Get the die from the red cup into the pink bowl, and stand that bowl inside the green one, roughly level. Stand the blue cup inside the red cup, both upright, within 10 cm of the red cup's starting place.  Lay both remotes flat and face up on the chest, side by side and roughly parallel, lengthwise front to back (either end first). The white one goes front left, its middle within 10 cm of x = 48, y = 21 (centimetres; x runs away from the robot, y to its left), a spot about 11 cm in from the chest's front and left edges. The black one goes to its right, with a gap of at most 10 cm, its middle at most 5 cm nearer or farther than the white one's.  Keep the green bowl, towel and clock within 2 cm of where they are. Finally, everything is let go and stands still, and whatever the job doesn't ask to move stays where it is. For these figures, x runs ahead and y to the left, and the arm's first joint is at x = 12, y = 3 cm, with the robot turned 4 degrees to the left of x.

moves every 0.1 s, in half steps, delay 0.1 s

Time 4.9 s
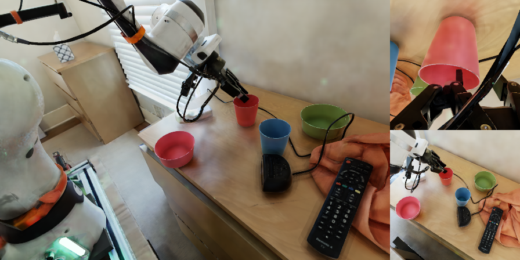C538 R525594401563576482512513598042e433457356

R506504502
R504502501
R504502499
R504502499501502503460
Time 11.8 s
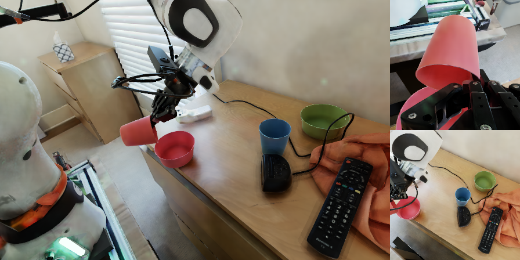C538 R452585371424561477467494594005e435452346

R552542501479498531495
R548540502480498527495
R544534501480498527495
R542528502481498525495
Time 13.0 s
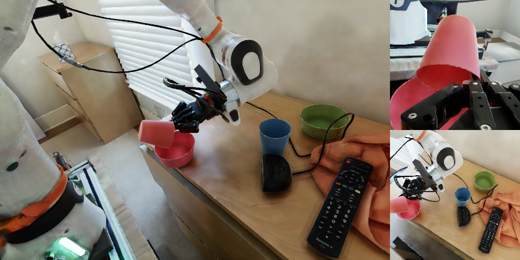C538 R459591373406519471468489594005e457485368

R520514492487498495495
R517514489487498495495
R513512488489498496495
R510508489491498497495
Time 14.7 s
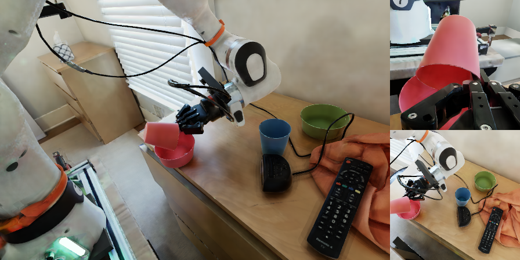C538 R462593372407520469467495594005e458488369

hold
R496500499
R497502497
R497502497
R497502497
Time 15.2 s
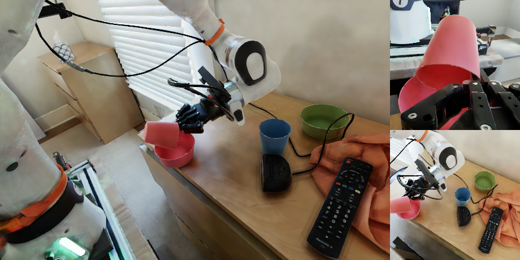C538 R462593372407520469467495594005e458488369

hold
hold
hold
hold
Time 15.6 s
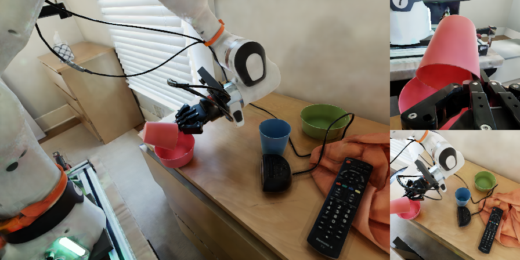C538 R461592372407519469468495594005e457486369

hold
R494496500504500482495
R488492498507500467495
R482486496510500453495
R476478496512500447495
R472474495513502443495
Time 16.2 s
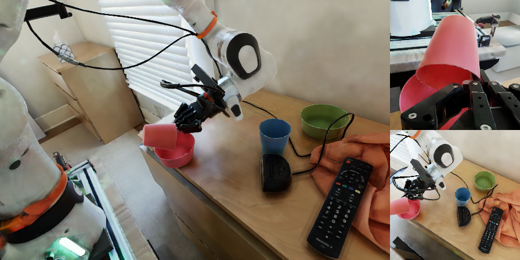C538 R461593372411533469466496594005e452479367

R468476493513504443495
R465474490513504443495
R464474488513506443495
R462470489515506444495
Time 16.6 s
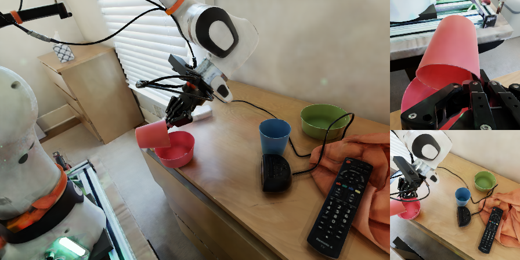C538 R457590371426560470464501593005e438459354

R461464491517506445495
R483456500517508445495
R505452510517510445495
R538450524518512449495
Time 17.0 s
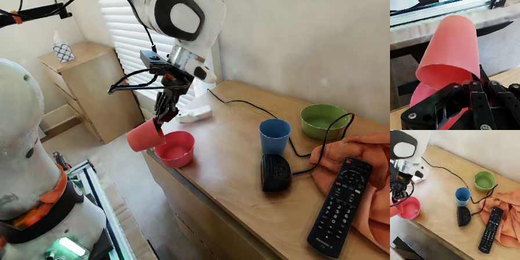C538 R455586370447580473463507593005e430446333

R561450532516512453495
R565460531513512462495
R575466533509512461495
R584472533507512460495
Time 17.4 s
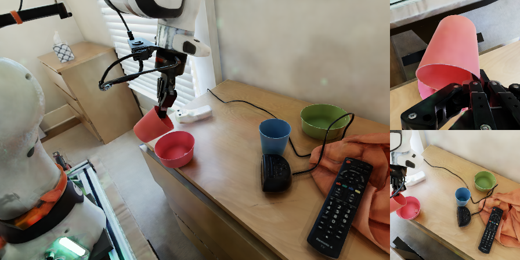C538 R463579374465592480468508594005e428442316

R576478531506510464495
R582482531507510462495
R590484533507510460495
R579488528505510466495
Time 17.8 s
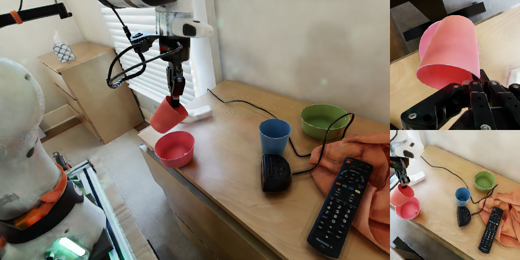C538 R474576379483597484472511595005e427441311

R584494527506510464495
R593498530505510461495
R582502526504510465495
R586510528504510465495
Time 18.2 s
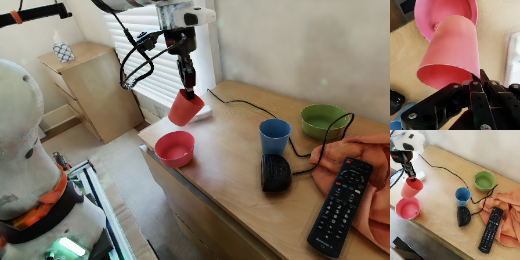C538 R485574383501599488477512597005e426441312

R594518528503510461495
R587522524502508465495
R591528525502508465495
R598532530502508463495
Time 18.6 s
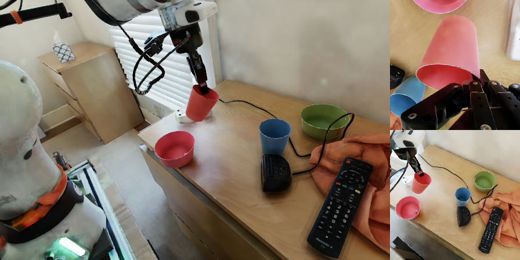C538 R494575387517598491481512597005e427442315

R590530527501508466495
R598532530502510465495
R606532535503510461495
R601528533502510465495
